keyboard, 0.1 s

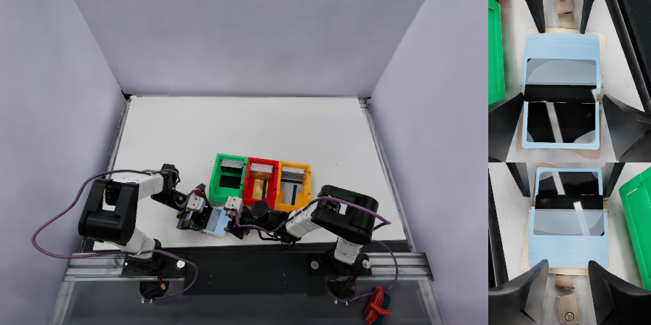R -50 927 310, -87 44 23, 26 1 97, 44. L -140 919 331, 82 54 -21, -25 0 -97, 90. Camera 957, 0 86 52, 100 -1 0

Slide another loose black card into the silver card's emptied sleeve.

R> d1 f1 L> x1
